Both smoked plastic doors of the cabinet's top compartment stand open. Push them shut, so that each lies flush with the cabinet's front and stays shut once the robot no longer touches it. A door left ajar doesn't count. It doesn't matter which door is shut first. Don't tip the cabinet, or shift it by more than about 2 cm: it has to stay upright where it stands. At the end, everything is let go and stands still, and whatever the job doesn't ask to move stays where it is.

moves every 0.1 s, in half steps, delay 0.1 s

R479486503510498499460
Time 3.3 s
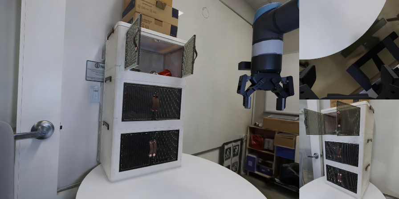C501 R587505364500600497599499488085

R458472507521498501460
R423448514535496500460
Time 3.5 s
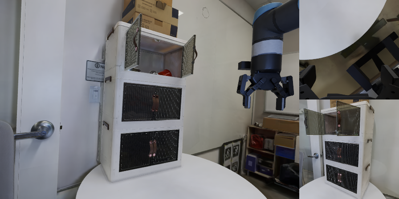C501 R586504364500600499599499489085

R395428517548494502490
R374414521558492501460
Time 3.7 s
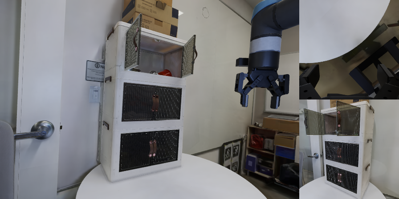C501 R581501365500600506599500489061

R362404521564492502460
R357400522567490502460
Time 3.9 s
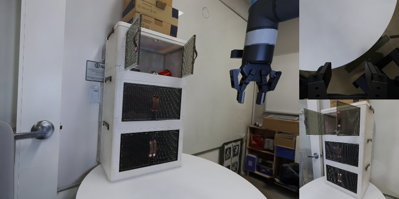C501 R573496367500598519600501491045

R355398521569490503460
R354398523569490503460
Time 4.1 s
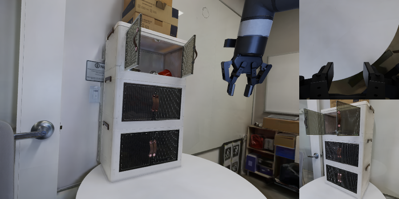C501 R565490368500594533600503494028

R354400520569490503472
R354400520569490503487
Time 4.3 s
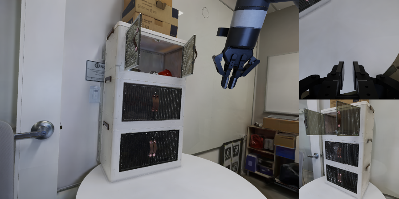C501 R556484370499589546600504496006

R355400521569492503494
R356402519569492503500
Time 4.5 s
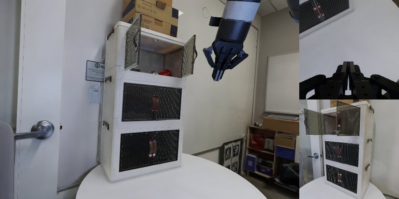C501 R548478371497581558600504499001

R359402519569492503500
R360402517569490503500
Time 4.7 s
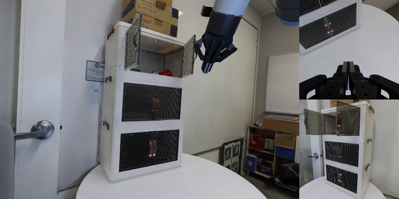C501 R539471373496572569600505501001

R360404517569490503500
R363406516567490502499
